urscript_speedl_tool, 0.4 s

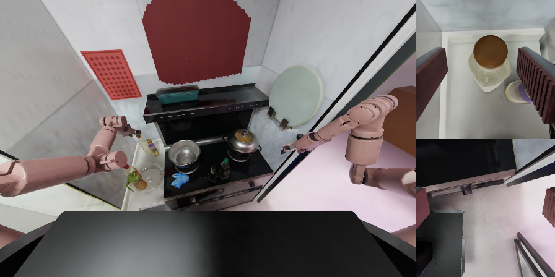R 436 507 378, 0 95 30, 100 -1 4, 81. L -577 643 658, -13 82 55, 98 2 21, 55. Base. Camera 904, 0 72 69, 100 0 0

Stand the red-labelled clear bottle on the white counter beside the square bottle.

speedl(in_tool([0.000, 0.000, 0.000, 0.00, 0.00, 0.00]), a=5) # right
rq_move(0) # right
speedl(in_tool([-0.084, -0.085, -0.050, 0.48, 0.00, 0.04]), a=5) # left
rq_move(81) # left
set_base([0.000, 0.000, 0.000])
